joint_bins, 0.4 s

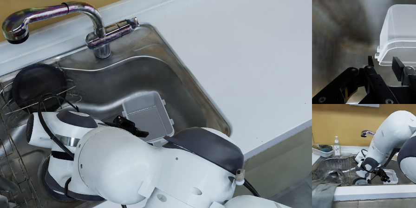R joints 45 62 -28 -80 -17 103 135, 591 81 195, -17 -78 -60, 98 -22 0, 35. Camera 91 341 1153, 50 -30 -81, -51 -86 0

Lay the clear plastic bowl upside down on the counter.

127 131 128 127 128 132 129 104
